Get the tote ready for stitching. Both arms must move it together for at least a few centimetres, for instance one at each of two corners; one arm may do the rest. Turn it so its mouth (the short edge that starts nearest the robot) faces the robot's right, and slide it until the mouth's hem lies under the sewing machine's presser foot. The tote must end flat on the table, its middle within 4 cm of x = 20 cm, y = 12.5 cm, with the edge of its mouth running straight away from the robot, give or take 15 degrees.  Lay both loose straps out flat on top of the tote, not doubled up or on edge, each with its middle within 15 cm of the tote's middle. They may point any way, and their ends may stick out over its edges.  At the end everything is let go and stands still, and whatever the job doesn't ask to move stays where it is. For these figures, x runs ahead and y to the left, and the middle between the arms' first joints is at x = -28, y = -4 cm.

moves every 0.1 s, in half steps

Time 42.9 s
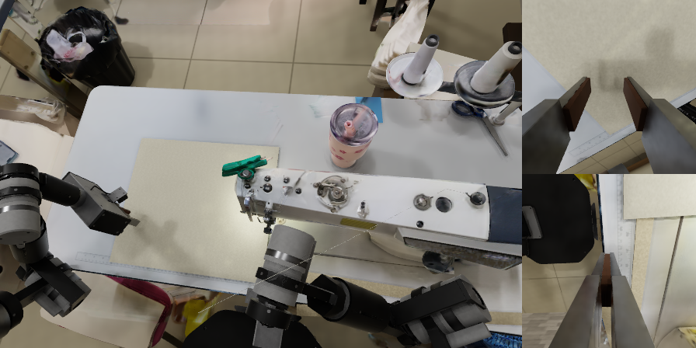C570 R481680245495600501519500598000e544663236 L392682290512599495576488436032e344673260

R603482491498506496500 L587490478509562478500
R603482491500506494500 L589490476511562479500
R603484489500506494500 L585492474511560479500e526500499
R603486489498506496500 L586492472509560478500e524500499
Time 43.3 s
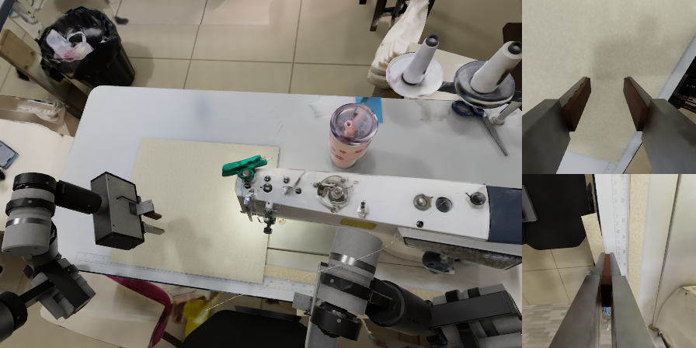C570 R507675242499600500524500597000e559665235 L414679285528596493528485405032e349673259

R595492491498508498500 L592498463511552473500
R586496492500512500500 L598502457512540469500
R570498494500512500500e571498492 L605512447508532464500
R532500498e548490502 L558510467501516480500
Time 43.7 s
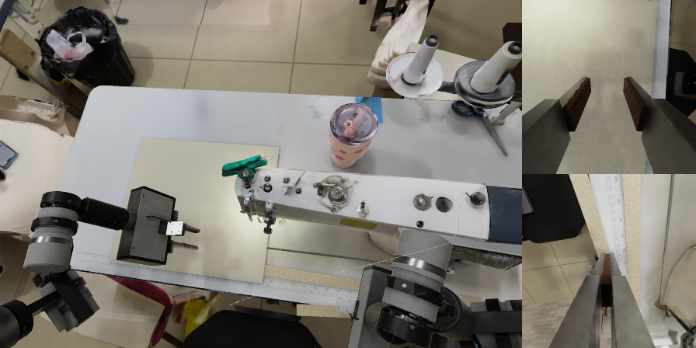C570 R523674240500600499530501595000e571667233 L435680276547588490498489401032e352676255

R510500503 L506504490
R502498500
hold
hold
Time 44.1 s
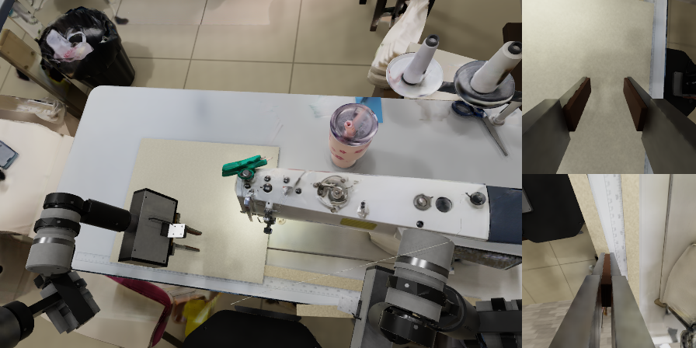C570 R524674240500600499531501595000e573666234 L436680275547587488496489401032e353677254

hold
hold
hold
hold
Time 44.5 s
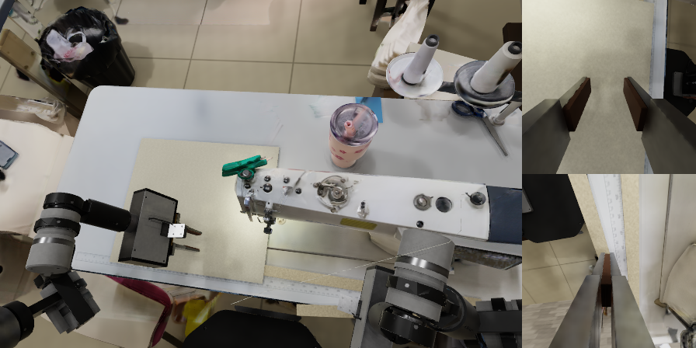C570 R524674240500600499531501595000e573666234 L436680275547587488496489401032e353677254

hold
hold
hold
hold
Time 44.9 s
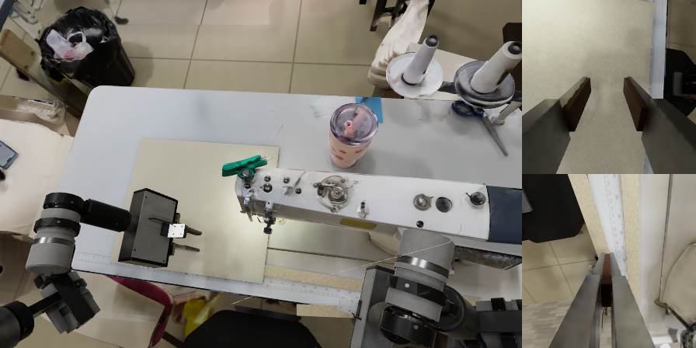C570 R524674240500600499531501595000e573666234 L436680275547587488496489401032e353677254

hold
hold
hold
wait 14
L518504493504500496500
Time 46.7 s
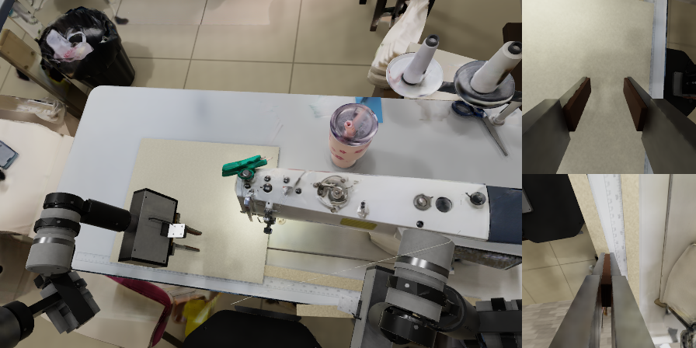C570 R524674240500600499531501595000e573666234 L436680275548587489496489401032e353677253

L539506486506502494500
L574512470512506491500
L606518457519508487500
L609520451511510483500
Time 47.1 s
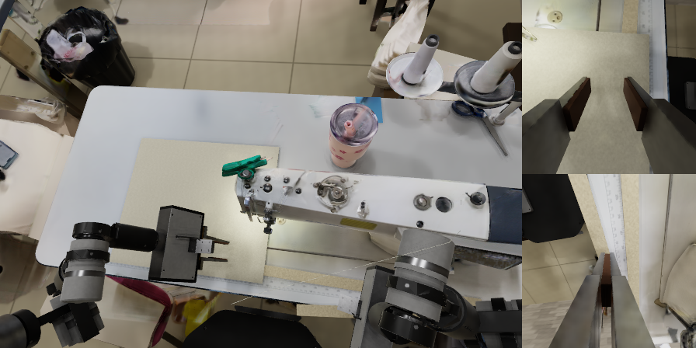C570 R524674240500600499531501595000e573666234 L452682269554584495493499400032e359680249

L605518453503512476500
L584516462499510476500
L564516471495508480500
L541512480495506488500
